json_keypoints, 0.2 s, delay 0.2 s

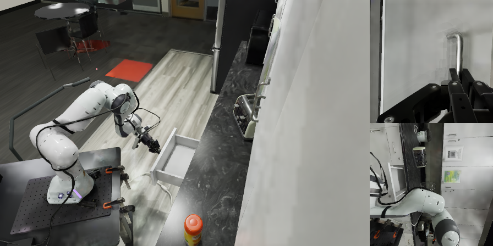R 454 249 -125, 57 -72 -39, -36 20 -91, 9. Camera 401 -735 1050, 16 72 -68, 98 -22 0
{"arm": {"points": [385.1, 336.4, -78.1, 458.8, 246.5, -111.2, 448.3, 252.4, -137.9]}}

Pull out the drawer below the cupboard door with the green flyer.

{"arm": {"points": [354.8, 352.7, -74.0, 426.0, 263.8, -113.2, 418.7, 268.3, -131.5]}}
